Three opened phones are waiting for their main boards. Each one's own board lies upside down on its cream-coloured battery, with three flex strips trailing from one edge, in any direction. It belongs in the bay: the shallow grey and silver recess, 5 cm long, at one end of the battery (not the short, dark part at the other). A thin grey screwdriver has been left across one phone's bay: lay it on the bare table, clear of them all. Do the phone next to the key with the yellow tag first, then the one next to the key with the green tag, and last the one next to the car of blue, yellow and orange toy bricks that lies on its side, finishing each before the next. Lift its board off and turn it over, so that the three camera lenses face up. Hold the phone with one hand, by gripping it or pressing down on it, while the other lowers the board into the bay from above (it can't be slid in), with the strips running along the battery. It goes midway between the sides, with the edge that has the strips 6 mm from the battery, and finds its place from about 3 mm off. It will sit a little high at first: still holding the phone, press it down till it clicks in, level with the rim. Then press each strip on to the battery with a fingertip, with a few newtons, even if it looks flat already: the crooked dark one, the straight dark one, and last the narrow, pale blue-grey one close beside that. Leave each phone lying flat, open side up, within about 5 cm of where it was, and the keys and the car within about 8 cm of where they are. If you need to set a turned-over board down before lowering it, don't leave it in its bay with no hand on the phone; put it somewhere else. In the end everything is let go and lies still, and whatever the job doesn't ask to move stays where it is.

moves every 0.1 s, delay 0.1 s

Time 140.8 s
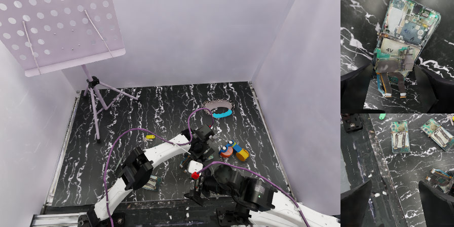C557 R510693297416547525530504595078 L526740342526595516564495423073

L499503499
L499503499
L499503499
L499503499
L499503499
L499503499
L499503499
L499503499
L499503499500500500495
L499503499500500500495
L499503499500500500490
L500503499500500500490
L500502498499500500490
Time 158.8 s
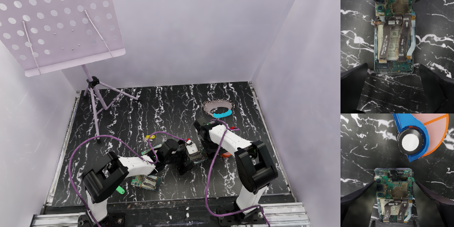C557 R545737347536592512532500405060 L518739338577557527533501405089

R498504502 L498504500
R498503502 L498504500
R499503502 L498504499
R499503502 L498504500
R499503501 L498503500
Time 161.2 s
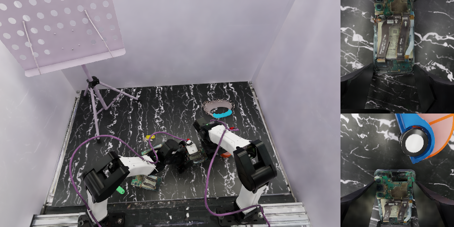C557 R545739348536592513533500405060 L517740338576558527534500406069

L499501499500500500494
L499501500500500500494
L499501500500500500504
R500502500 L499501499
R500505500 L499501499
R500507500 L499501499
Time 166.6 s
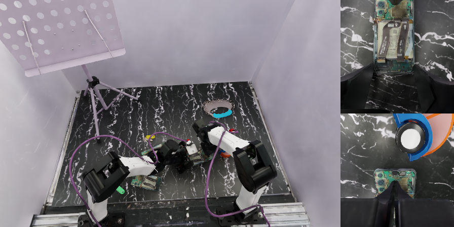C557 R544740347536592513531502405000 L517740338577558527533500406069

R494487508505498504500
R494488508505498503500
R495491507504498502500
R497495505503499501500
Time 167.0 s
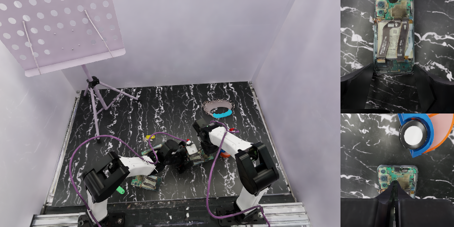C557 R543737347534593516532505405000 L517740338577558527533500406069

R498498504
R498498503
R498498502
R499498502
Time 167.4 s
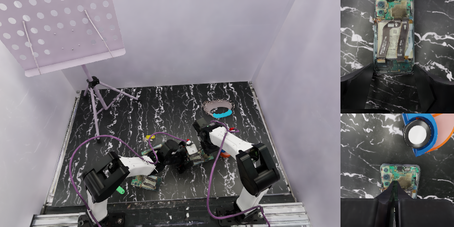C557 R543737348533593518532506406000 L517740338577558527533500406069

R499499502
R500499502
R500499502
R500499502
R500499501
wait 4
L500500500500500500517
L500500500500500500517
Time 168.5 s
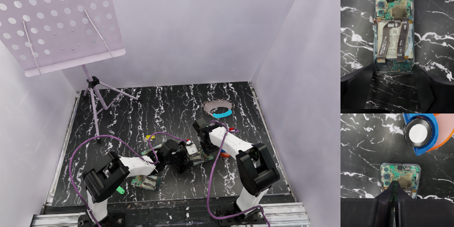C557 R543737348533593518533507406000 L517740338576559527533500406070

L502498502501501499515
L503497503
L503497502
L504497502
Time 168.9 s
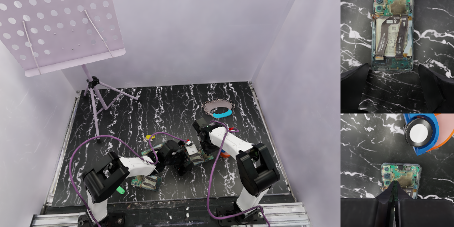C557 R543736348533593518533507406000 L517741337576560526534499406085

L504497502
R493495500500500504500 L494486500504501496500
R486491500501500508500 L485475498505501494500
R469490498499499514500 L475452492505499494500
R455492495497498519500 L471430490506497493500
R454503493493498517500 L480410491507497491506
R461513491489499514500 L485408490507497491506
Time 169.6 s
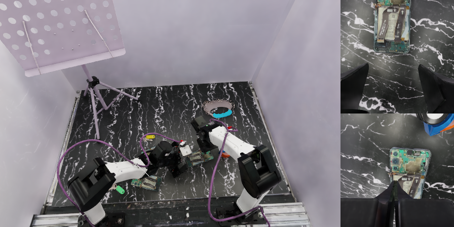C557 R535733349522595521534512407000 L509731333576558529535500406086

R477520491488501508500 L488428491502497496505
R489526490488501504500 L492444492499496500500
R496521489490501501500 L498458496497496502500
R498515491493501501500 L500466498497496502500
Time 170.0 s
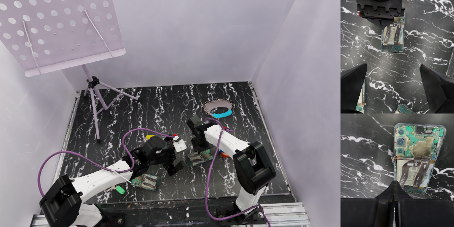C557 R528735348514598515534509406000 L505710330577555532538501407091

R499512492494501500500 L501476498498498501500
R500512493494501500500 L503480500
R500512493495501500500 L505483501502499497500
R500512493495501500500 L507481503503499495500
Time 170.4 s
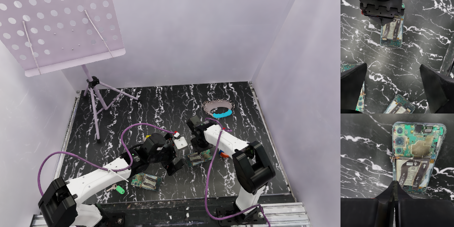C557 R527735348513598514534509406000 L503708329573561531540498408091

R500510493495501500500 L509479504504499494500
R501507494496501500500 L509478505504500494500
R501505495 L509479505504500494500
R502502496 L507482504504500495500
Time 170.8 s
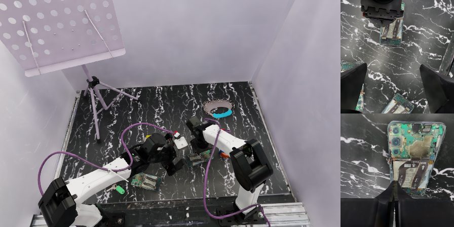C557 R527738347513599510533505406000 L503707329573561531540498408091

R502502497 L505488502503500496500
R502501497 L503492501502500497500
R503501497 L502495502
R502501497 L501498502
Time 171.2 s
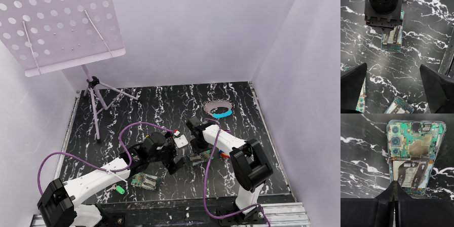C557 R527738347513599510533505406000 L505704330575557532540499408091

R502501498
R502501498
R502501499
hold
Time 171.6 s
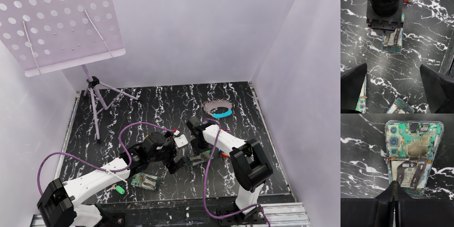C557 R527738346513599509533504406000 L505703330576556533540499408091

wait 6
R501505498499500499500
R502511496497500498500
R503515495495500497500
R503517496495500496500
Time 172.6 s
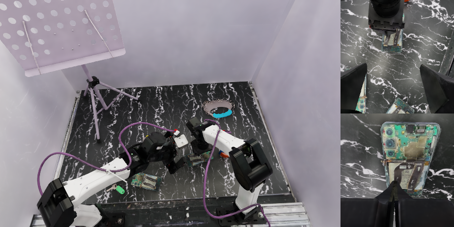C557 R528740345514599507533502406000 L505703330576556533540499408091

R503516496495500496500
R504518495495500496500
R504517496495500496500
R504516496495500497500
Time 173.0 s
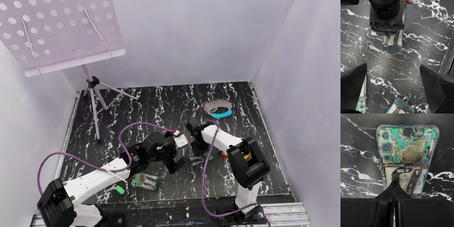C557 R528741345515599505533500405000 L505703330576556533540499408091

R504516496496500497500
R504517496496500497500
R501505499499500499500
R499494503503500501500
R498487504505500502500
R497480506508500503500
R500478497509500504500
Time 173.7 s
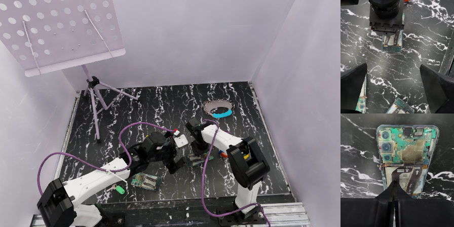C557 R528741345515599505533499405000 L505703330576556533540499408091

R502476488509500505500
R502486486507500503500
R500495490504500502500
R497503498501500500500
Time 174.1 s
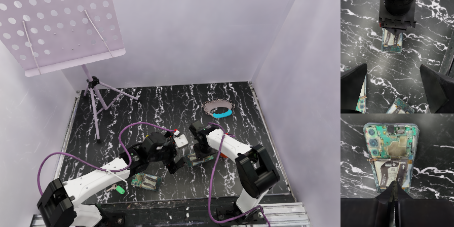C557 R530737340513599508533503406000 L505703330576556533540499408091

R497507501
R496504504
R496503504
R496502504
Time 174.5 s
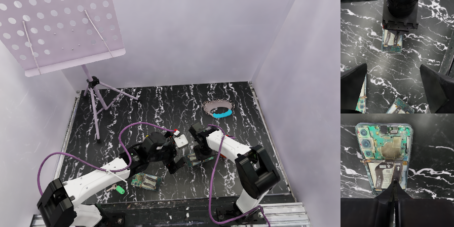C557 R531739338514599507533502406000 L505703330576556533540499408091

R496501505
R497501504
R499500503
R500500502
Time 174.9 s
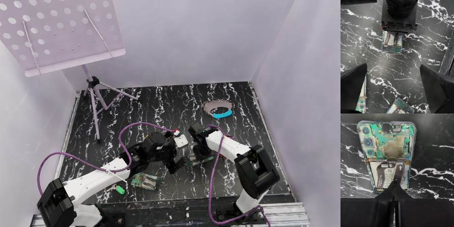C557 R530739339513599509533504406000 L505703330576556533540499408091

hold
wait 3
R501503498498500498500
R502507497496500498500
R503511496495500497500
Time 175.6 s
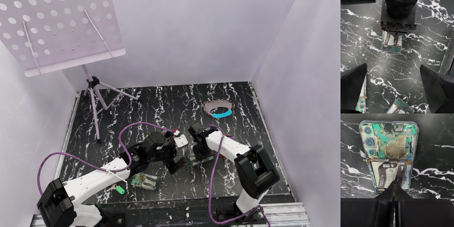C557 R529739339513599509533504406000 L505703330576556533540499408091

R504512495495500497500
R504511495495500497500
R505515494494500496500
R504514494494500496500
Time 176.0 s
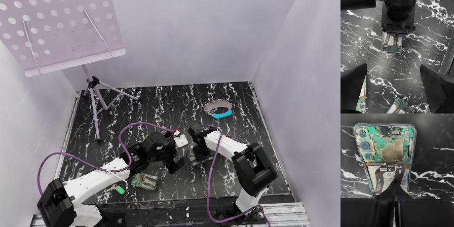C557 R530741339515599507533501406000 L505703330576556533540499408091

R504513494494500496500
R504513494495500496500
R505514494495500496500
R502504497499500499500
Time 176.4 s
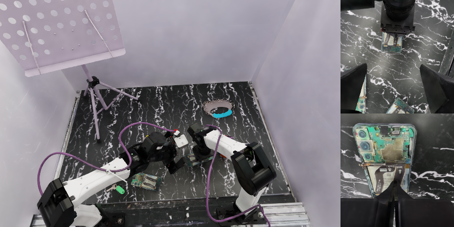C557 R530741339515599506533500406000 L505703330576556533540499408091

R500494501502500501500
R499487503504500502500
R498481505507500504500
R499479499508500504500
R499478494508500505500
R500487492505500503500
R500497493501500501500
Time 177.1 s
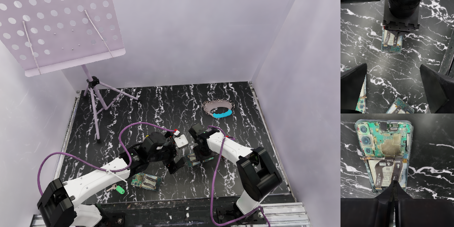C557 R530738338513599510533505406000 L505703330576556533540499408091

R500505495499500499500
R501507497498500499500
R500506498
R501504499
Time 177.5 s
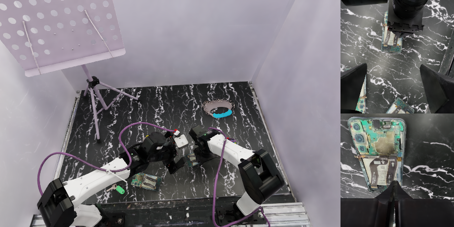C557 R530738336513599509533505406000 L505703330576556533540499408091

hold
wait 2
R501503500498500499500
R501507499497500498500
R502511497496500497500
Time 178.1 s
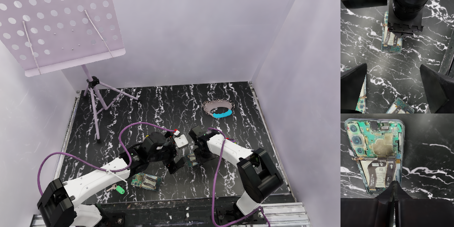C557 R530739335514599508533503406000 L505703330576556533540499408091

R503511497496500497500
R503510497496500497500
R504514496495500496500
R504513496495500496500
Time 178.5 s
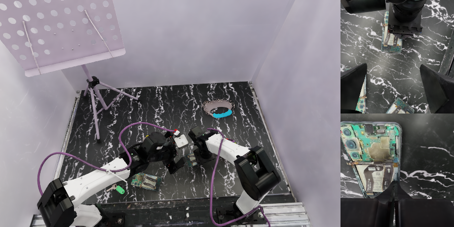C557 R531741335515599506533501406000 L505703330576556533540499408091

R503512496495500497500
R503509497497500498500
R502506498498500499500
R502506498
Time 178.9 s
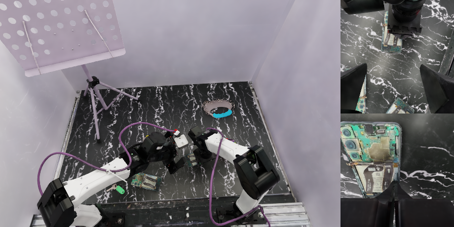C557 R531741335515599505533500406000 L505703330576556533540499408091

R502506498
R502506498
R502506498
R502506498
R502506498
R502506498
R502506498
R502506498
R502506498
R502506498
R502506498
R502506498
R500500500500500500500
R499493503502500502500
R498487505505500503500
R496480507507500505500
R495475508509500506500
R495471508510500506500
R497464506510500507536
R498458504510500507536
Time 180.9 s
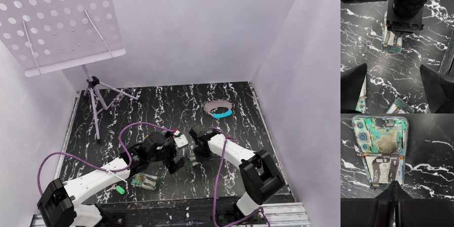C557 R530736337511599512533508406003 L505703330576556533540499408091

R500453501507500505540
R500451498503499502540
R500456499498499499540
R500462499495499497539
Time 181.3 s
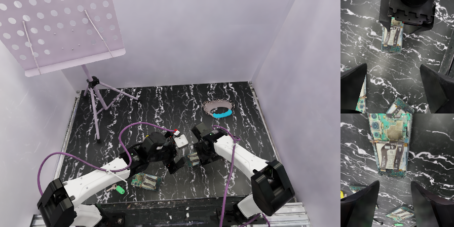C557 R529725337508598518532515407063 L505703330576556533540499408091

R502474497493500497519
R504486495492500496511
R504493495493500497500
R502493497496500498500
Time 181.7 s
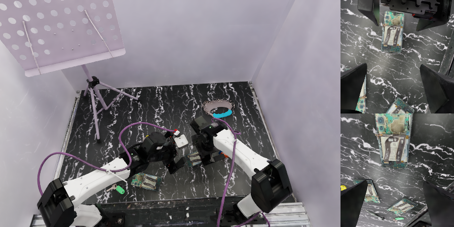C557 R529719337510599513533509406092 L505703330576556533540499408091

R500490500
R499490502
R499490503
R499492503
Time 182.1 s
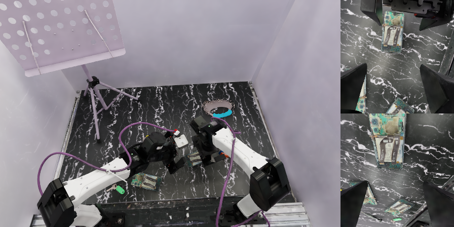C557 R530719336512599511533506406092 L505703330576556533540499408091

R499496501
hold
hold
hold
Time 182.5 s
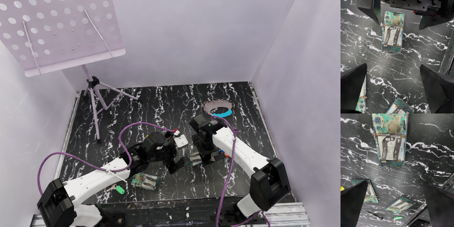C557 R530717336512599511533507406092 L505703330576556533540499408091

hold
hold
hold
hold
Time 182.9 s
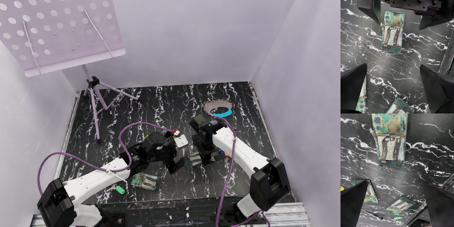C557 R530717336512599511533507406092 L505703330576556533540499408091

hold
hold
hold
hold
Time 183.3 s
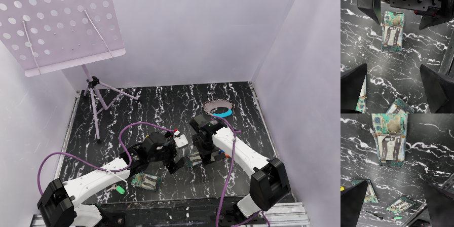C557 R530717336512599511533507406092 L505703330576556533540499408091

hold
hold
hold
hold
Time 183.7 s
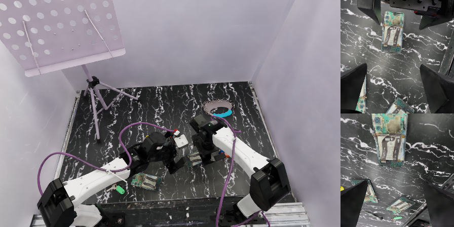C557 R530717336512599511533507406092 L505703330576556533540499408091

done
